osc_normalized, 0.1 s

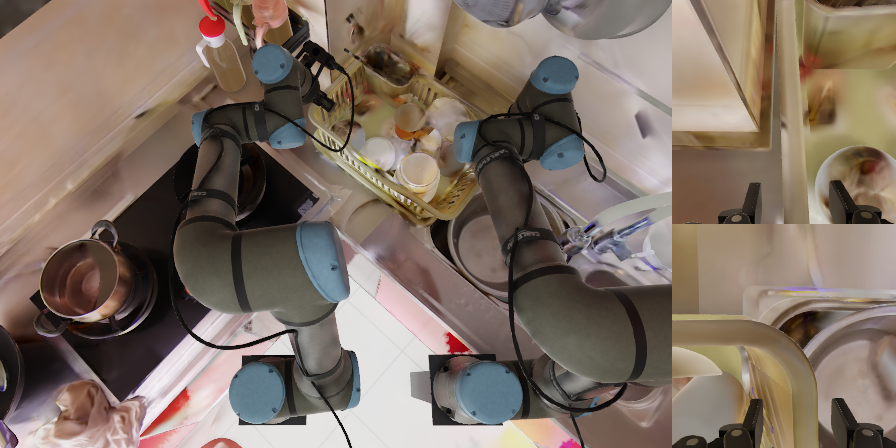R 540 -329 170, -1 0 -100, -65 -76 0, 49. L 701 106 170, 32 -28 -91, -65 -76 0, 48. Camera 32 32 1218, 30 4 -95, 0 -100 -4

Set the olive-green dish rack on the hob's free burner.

[0.000, 0.003, -0.001, 0.000, 0.000, 0.000, 0.00, 0.002, -0.004, -0.004, 0.000, 0.000, 0.000, -0.01]
